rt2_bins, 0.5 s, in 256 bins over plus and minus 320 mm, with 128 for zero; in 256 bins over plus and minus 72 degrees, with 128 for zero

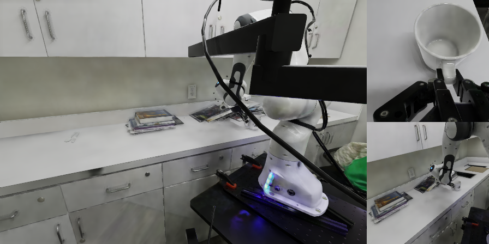R 395 -420 65, -30 -57 -77, -88 47 0, 18. Camera -173 636 466, 71 -61 -34, -65 -76 0

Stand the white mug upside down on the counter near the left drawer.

0 129 153 140 133 126 129 255
